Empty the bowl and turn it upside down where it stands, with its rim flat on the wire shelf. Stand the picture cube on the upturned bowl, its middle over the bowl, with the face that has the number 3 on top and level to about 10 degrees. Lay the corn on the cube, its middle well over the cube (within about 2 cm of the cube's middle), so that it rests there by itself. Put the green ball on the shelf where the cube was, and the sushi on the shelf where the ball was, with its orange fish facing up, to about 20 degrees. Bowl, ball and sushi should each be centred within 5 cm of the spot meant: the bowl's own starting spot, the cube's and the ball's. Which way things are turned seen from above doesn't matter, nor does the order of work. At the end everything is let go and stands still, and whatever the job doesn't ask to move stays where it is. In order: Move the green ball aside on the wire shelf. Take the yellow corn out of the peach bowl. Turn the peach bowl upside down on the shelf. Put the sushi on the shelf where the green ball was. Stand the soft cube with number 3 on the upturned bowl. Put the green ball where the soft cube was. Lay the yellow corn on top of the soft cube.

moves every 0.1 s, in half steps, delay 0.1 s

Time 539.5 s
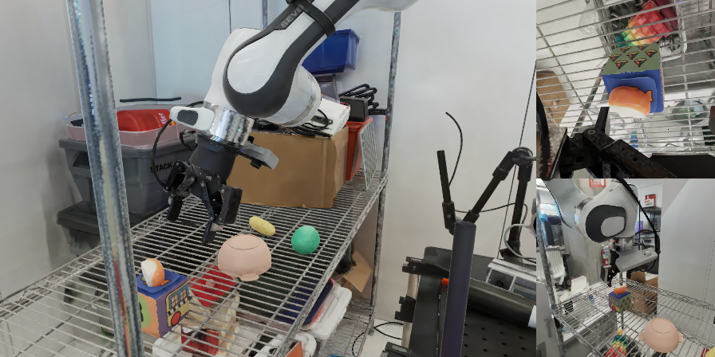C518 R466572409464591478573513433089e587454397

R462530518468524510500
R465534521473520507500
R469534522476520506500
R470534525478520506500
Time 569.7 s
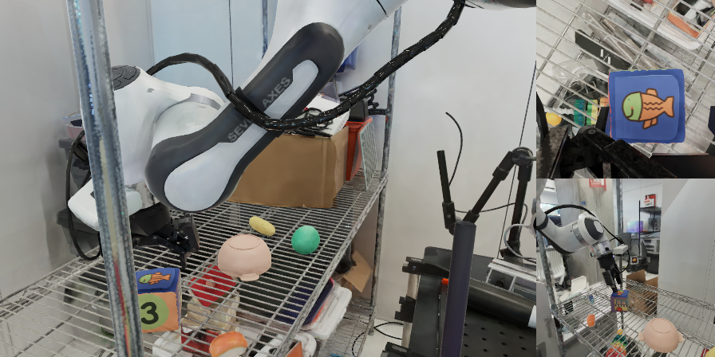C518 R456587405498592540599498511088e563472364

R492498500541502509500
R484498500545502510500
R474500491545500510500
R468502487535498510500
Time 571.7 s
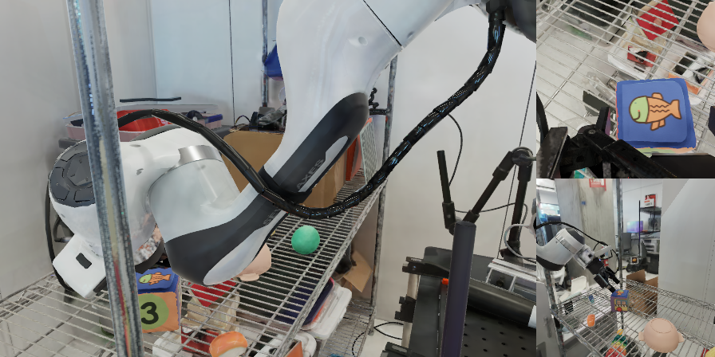C518 R454586404493572569599500511088e561478348

hold
R496510501
R489518501
R488538507
R489552509
R492548508
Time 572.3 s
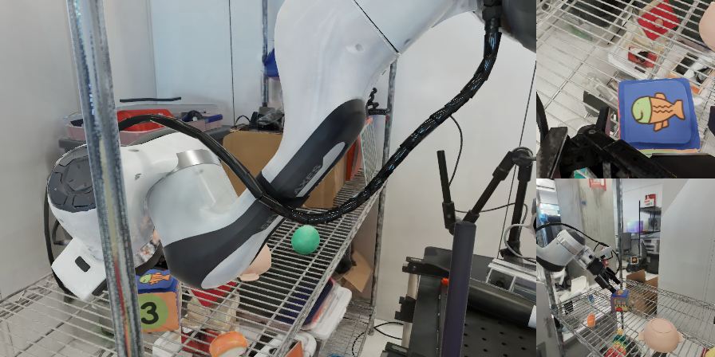C518 R453589405493571570599499511088e560481349

R493548502
R493542496
R494538492
R494534490
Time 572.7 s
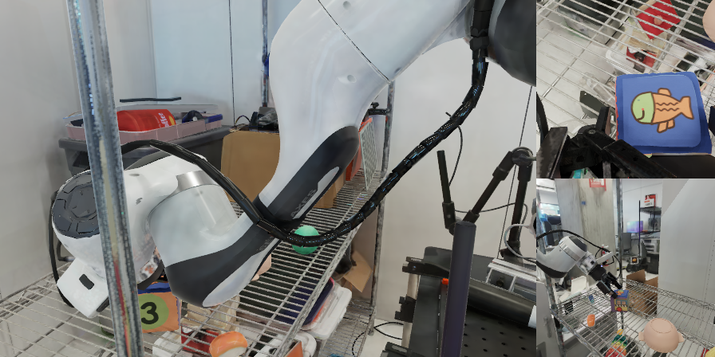C518 R453594406494571571599499510088e559485349

R494528490
R496524491
R500522492495498503500
R504524493495498503500
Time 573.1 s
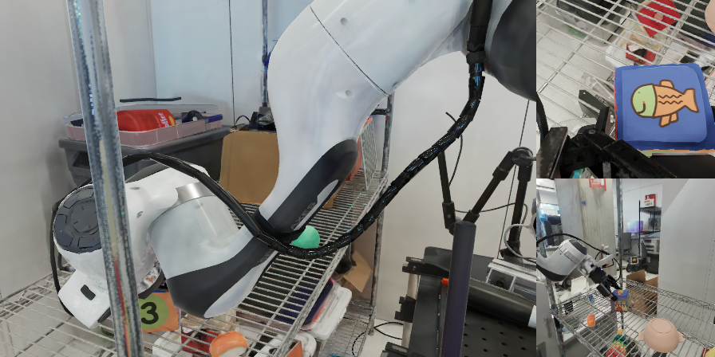C518 R454597406494570571599498510088e559488349

R506524493495498503500
R504520493495498503500
R502514492495498503500
R502510494496498501500
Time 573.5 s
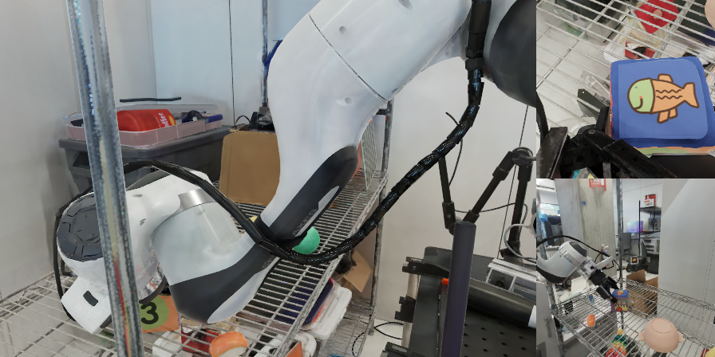C518 R454599406494570571600499510088e558488349

R500508494496496501500
R500506494496496501460
R502506494496498501460
R503506497496498501460
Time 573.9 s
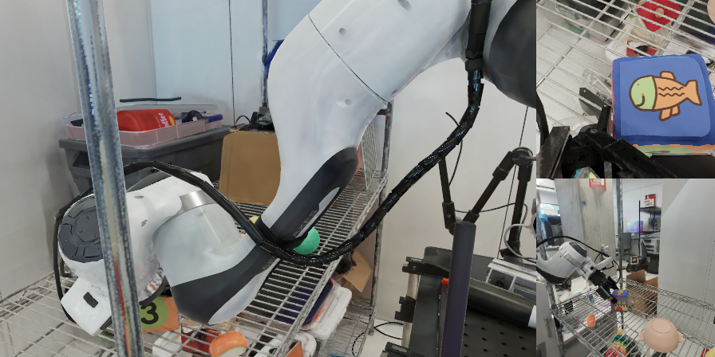C518 R454600405493571570599500511076e558488349

R505504497496500499460
R507504498496500499460
R507502498498500499460
R507500498498500499460
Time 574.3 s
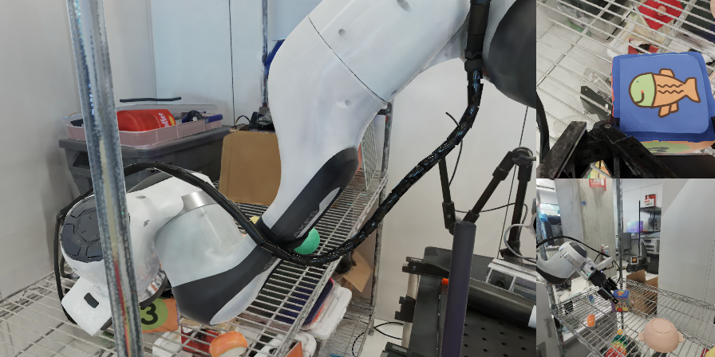C518 R454600405492571570599500511070e558488349

R507500498
R507500498
R505500497
hold
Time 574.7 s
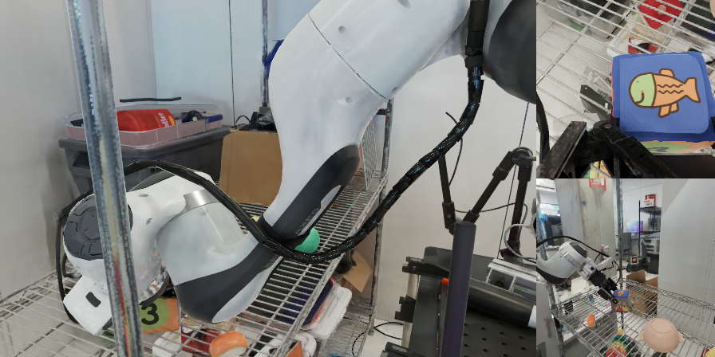C518 R454600405492572569599500511070e559488349

hold
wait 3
R509484496
R519468493
R520442510499502504490
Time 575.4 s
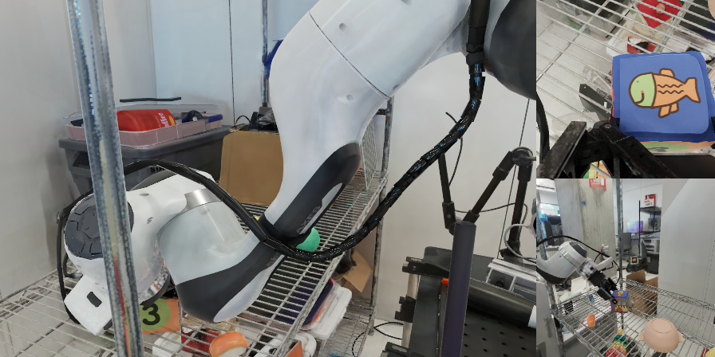C518 R455600405493572569599500511070e559485349

R519418528500504506490
R534406557501508513490
R552402581501512519490
R564416591500514521490
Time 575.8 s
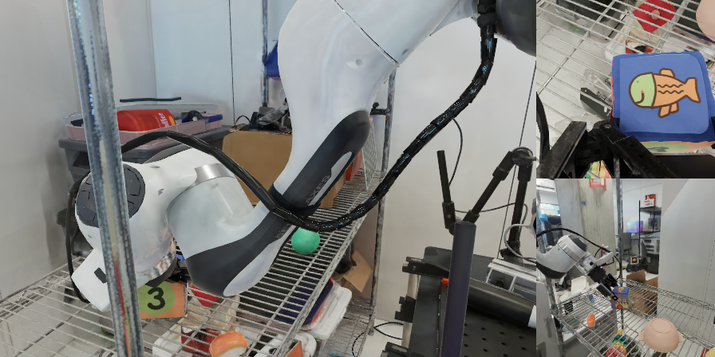C518 R458591409491572568600505508070e561477350

R572432591500514521490
R569442581499514518490
R566450577501512519490
R561452577501512519490
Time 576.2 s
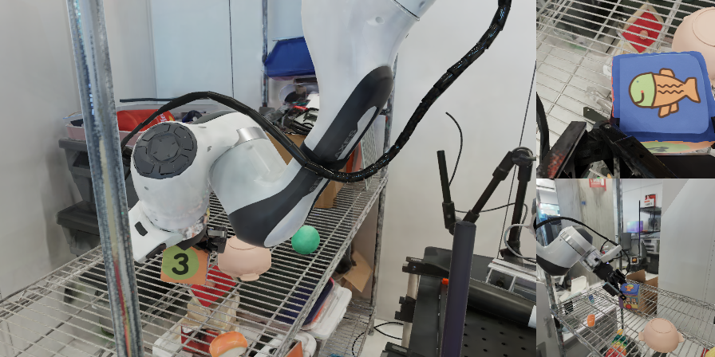C518 R469584422489572568599514501070e565466353

R557450578501512519490
R556450582501512519490
R554450583502512521490
R551452585502512521490
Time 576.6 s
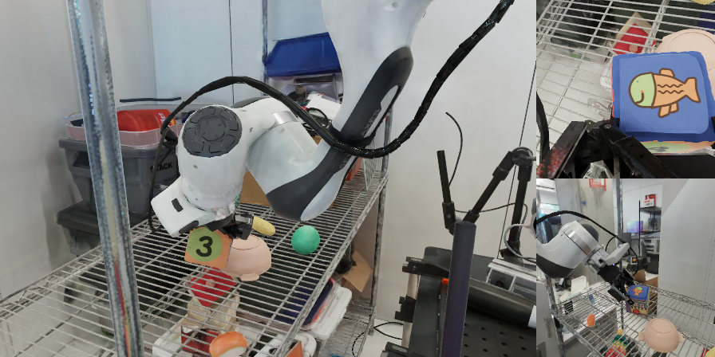C518 R478582433487573568597523494070e568461355

R548458588503512519490
R541466590505512520490
R530468585505510518490
R522470577506508516490
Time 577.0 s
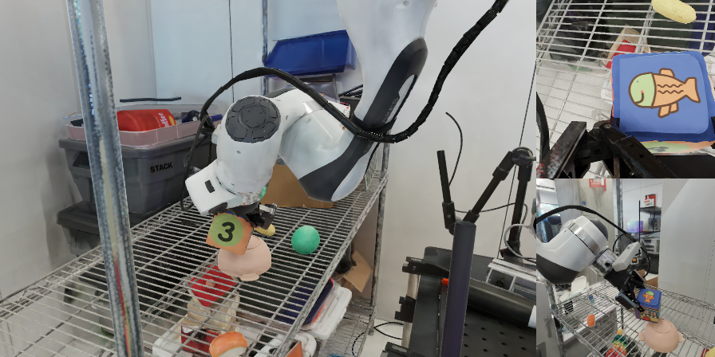C518 R488581444485572567594531488070e570458357

R515468573506508514490
R501470556502526532490
R488470544499544548490
R478472533493568571490
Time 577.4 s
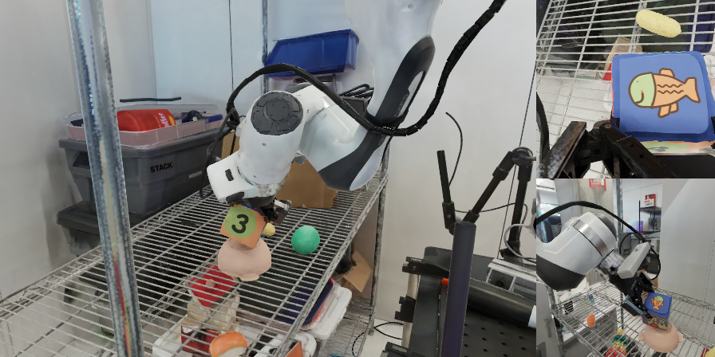C518 R493581450484573567588542475070e570458357

R472472525490586587490
R469472522488596596490
R469472521489602601490
R469472521488604603490
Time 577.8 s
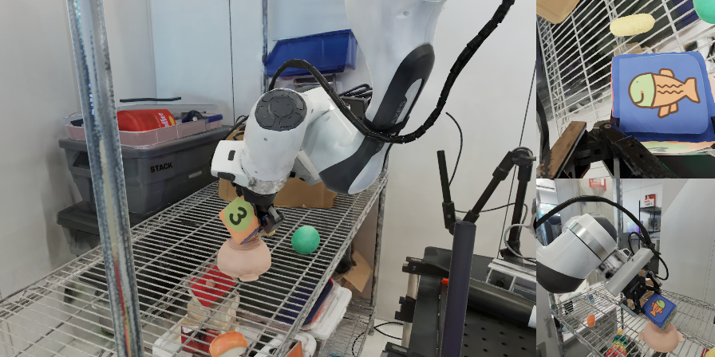C518 R494581450484573566541566437070e569460354

R469472521487604604490
R467474520487604604490
R468474518487602604490
R466472518487602604490
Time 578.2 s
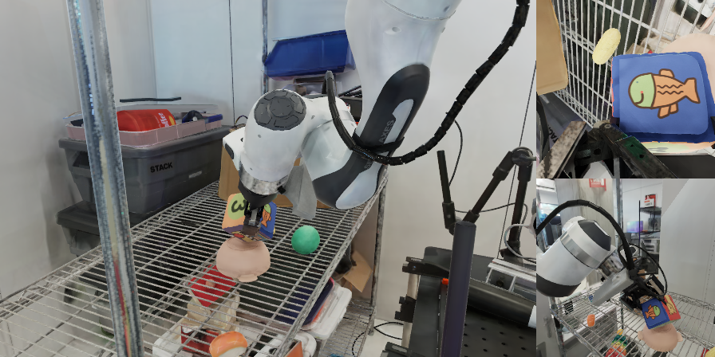C518 R494581451485573566465559427070e567464348

R464468519487602604490
R464464519491592593490
R462462518493580583490
R455472521500554558490
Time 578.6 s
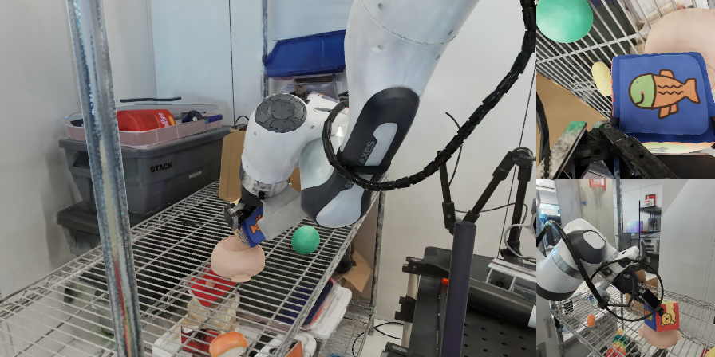C518 R495582451485573566413522456070e565468344

R445484524504532538490
R445484524509514521490
R444490522508506515490
R445494518509504513490
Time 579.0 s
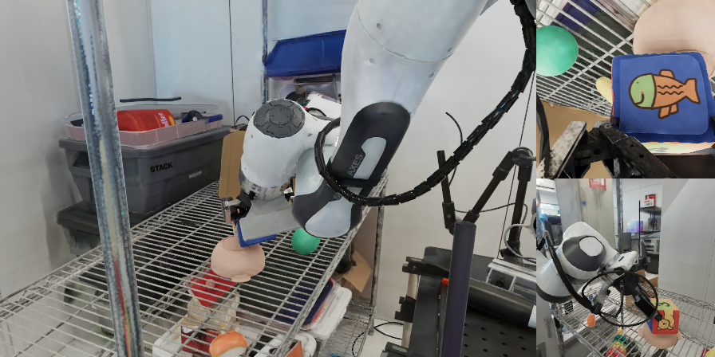C518 R494584452486573567405509471070e564472342

R446498516507502512490
R446498514507502512490
R446498514507500510490
R452496509506500510490
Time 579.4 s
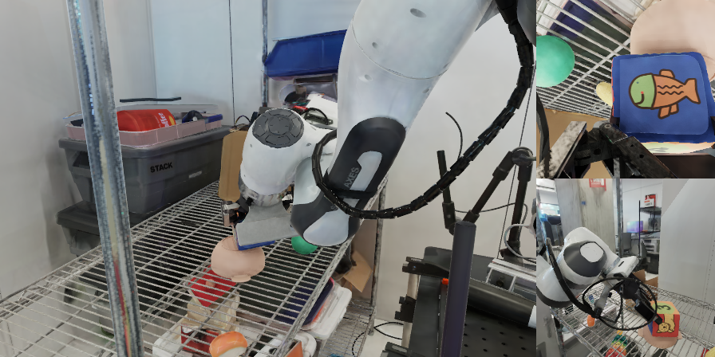C518 R494586453486572568403505475070e563475341

R459496507506500510490
R464496502506500510490
R464496502506500508490
R465494500505498505490
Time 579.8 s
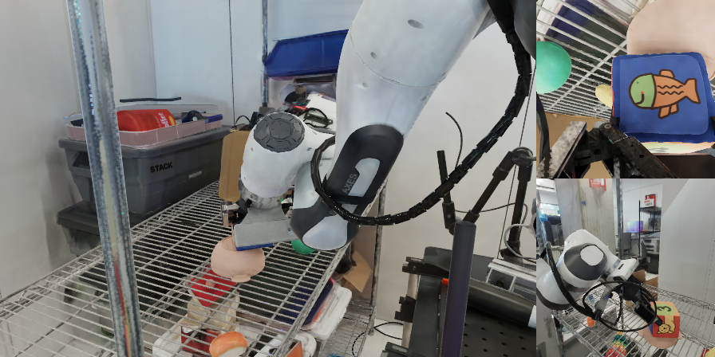C518 R494587453485571568403501477070e563476341

R465494500505496504490
R465492500506496502490
R465492500506496502490
R465492500506496502519
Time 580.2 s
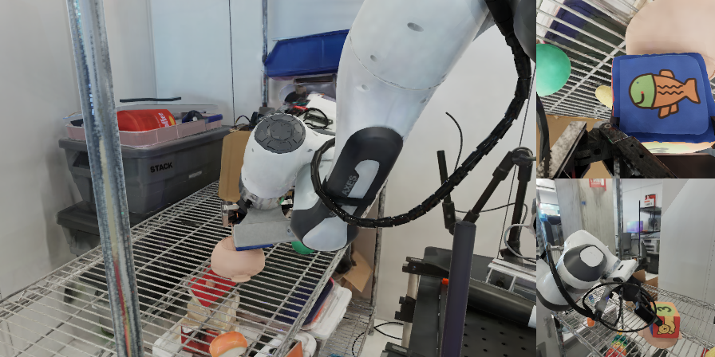C518 R494587453485571568402500478070e563477341

R465492500506494500519
R470492502506494500519
R480492505505496497512
R492488508
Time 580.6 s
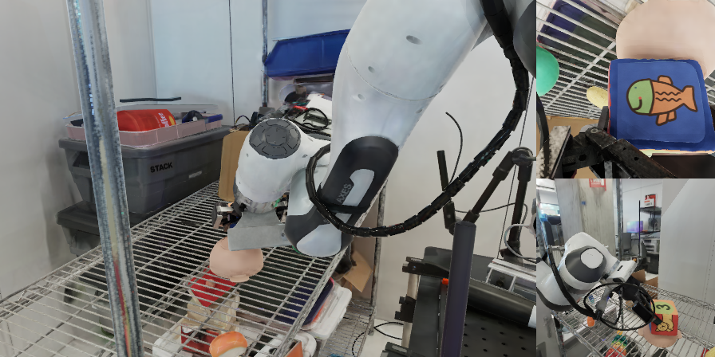C518 R490588452483570569403499476088e562479340

R497484510
R504484507
R505490504
R507496498
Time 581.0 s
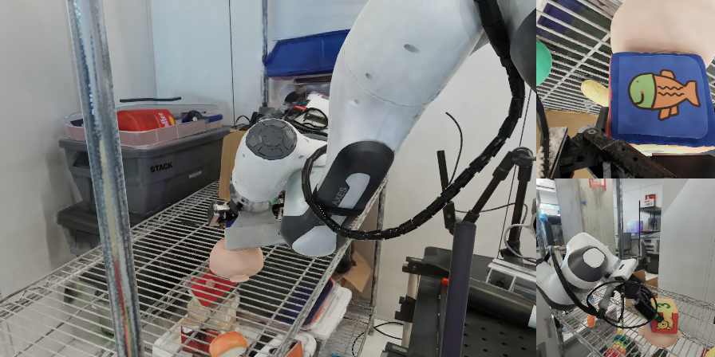C518 R489586454483569571403500476088e562480340

R506500493
R504500493
R504500493
R504498495
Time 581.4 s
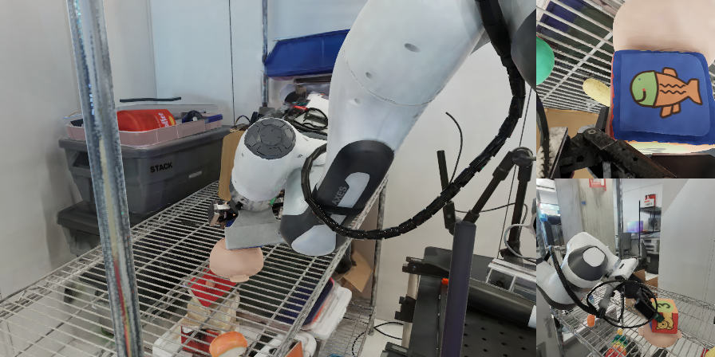C518 R489587453483569571403501476088e562480339

R503498497
R505498497
R505498497
R505500497
R505502497
R503502497
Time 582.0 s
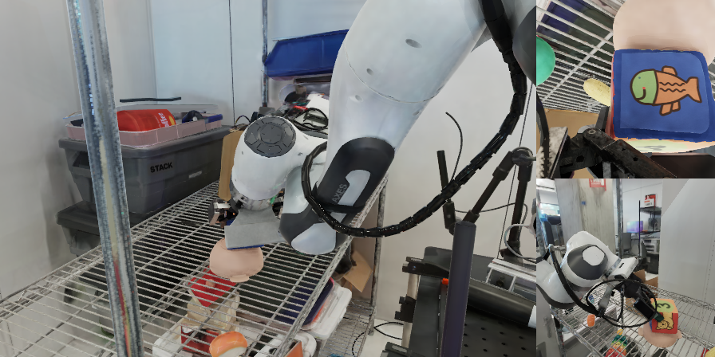C518 R489586453484569570403501477088e562479339

R501502498
R499504498
R499504498
hold
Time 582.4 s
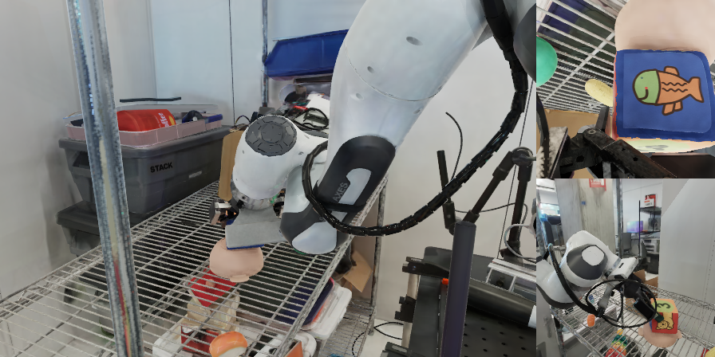C518 R490586453484569570403501477088e562479339

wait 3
R507482491
R514464481
R519442468
R524424459498498499500
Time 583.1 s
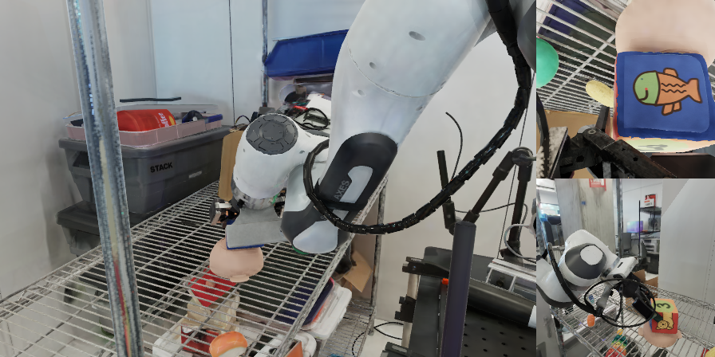C518 R490584451483570570403501476088e564476338

R535422464490498497500
R546426476483496493500
R566438502470496489500
R578446524460494487500
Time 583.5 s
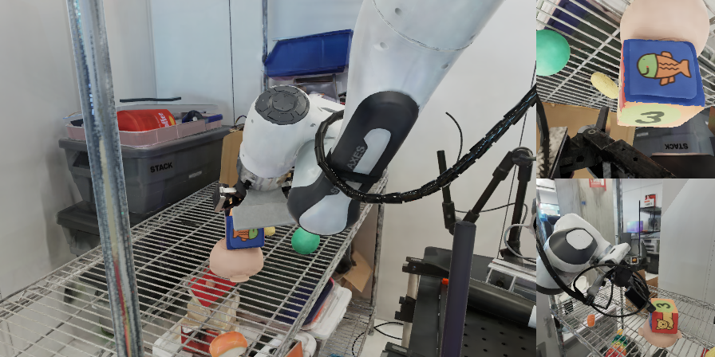C518 R495575447484574566403502474088e569464340

R561462525467494491500
R553472542463492492500
R550482551459492491500
R539494540467494491500
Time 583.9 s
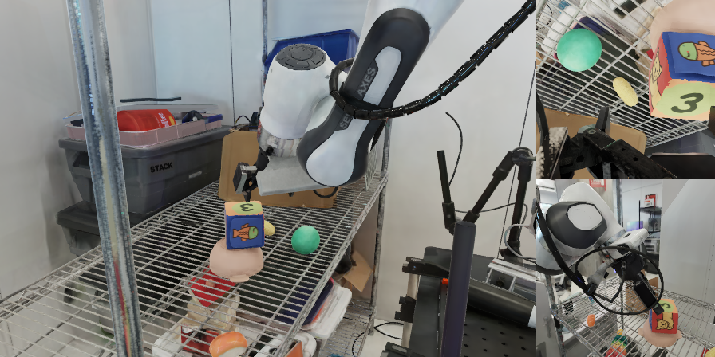C518 R505572452487586550405503470088e577449355

R542502551465494490500
R547518555464492488500
R538526542470496489500
R538544550470498489500
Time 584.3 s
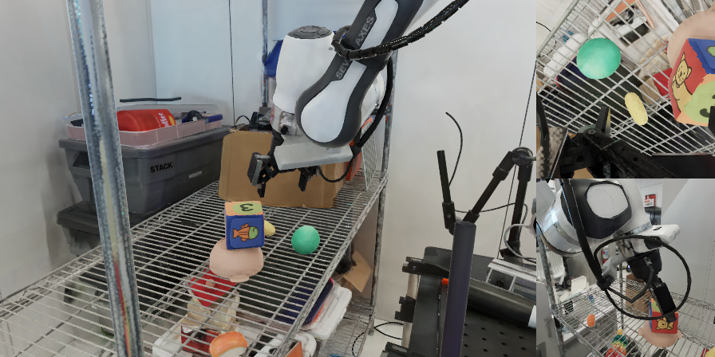C518 R511572458489594534407502464088e585443372

R536562550470498489500
R532576548468498489500
R525568544477502492500
R523572544480504490500
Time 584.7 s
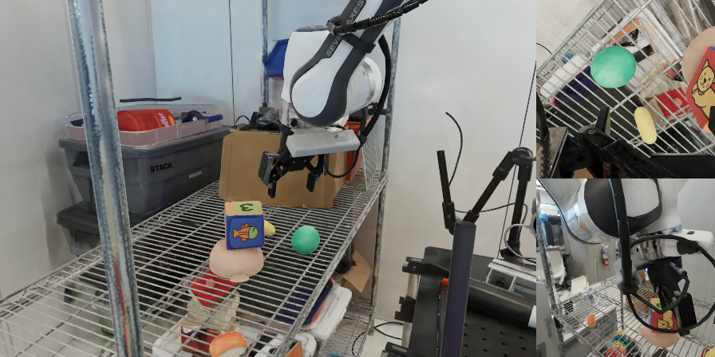C518 R516575463492598520408500460088e588444383

R521574535480504488500
R521576531478504488500
R520574533480504490500
R520570533484506491500
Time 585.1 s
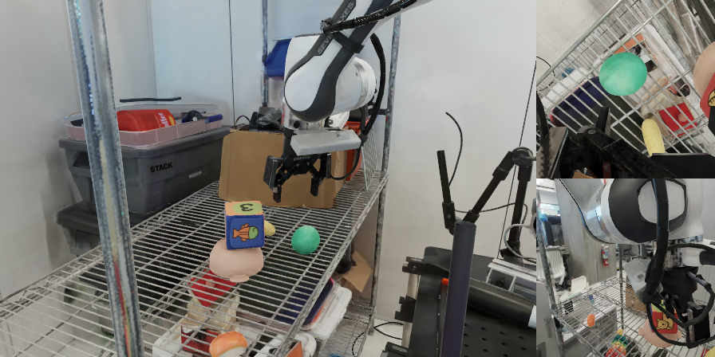C518 R518580465495599511409500458088e588446388

R515562529488508492500
R516558523490508493500
R517554519490508493500
R522554519488506492500
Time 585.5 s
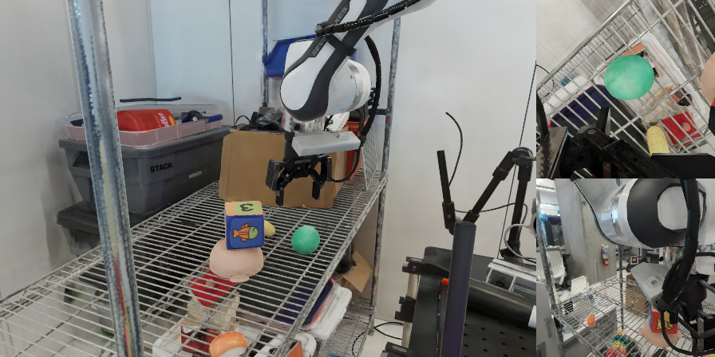C518 R520582466497600506410499457088e588449392

R528554520488506492500
R527554522490508493500
R521552520491508493500
R516548517493510494500
